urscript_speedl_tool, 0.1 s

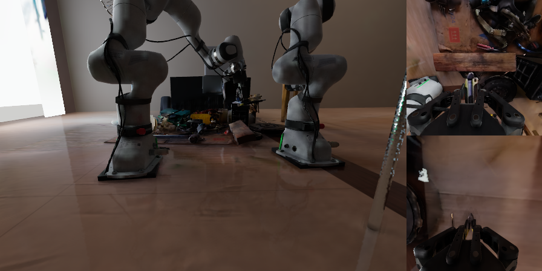R 697 214 1175, -2 100 -1, 99 2 11, 17. L 238 50 1027, 24 97 -3, 5 2 100, 37. Camera 245, 0 23 97, 100 0 0

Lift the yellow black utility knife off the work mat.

speedl(in_tool([-0.002, 0.001, 0.013, 0.00, 0.00, 0.00]), a=5) # right
rq_move(255) # right
speedl(in_tool([-0.069, 0.003, 0.023, 0.01, -0.06, 0.06]), a=5) # left
rq_move(255) # left
